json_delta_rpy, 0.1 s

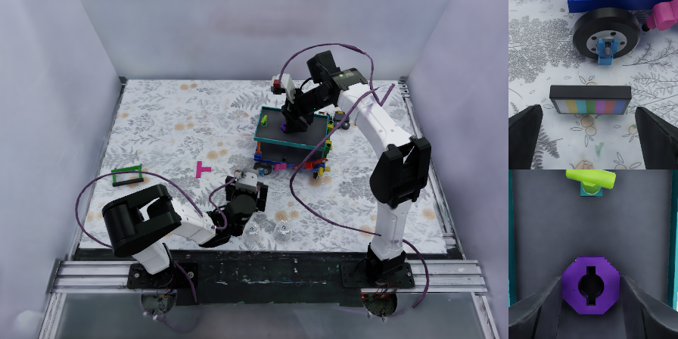R 397 -59 195, 15 69 -71, 98 -20 1, 42. L 256 53 62, 93 -26 -26, -27 -96 0, 68. Camera -194 36 937, 50 1 -86, 0 -100 -1

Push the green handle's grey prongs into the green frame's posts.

{"right": {"position": {"x": 0.2, "y": 0.3, "z": 1.1}, "rotation": {"roll": 0.1, "pitch": -0.2, "yaw": 0.0}, "grip": 0.62}, "left": {"position": {"x": 1.2, "y": 12.1, "z": -0.1}, "rotation": {"roll": 2.1, "pitch": 1.7, "yaw": -1.7}, "grip": 0.41}}
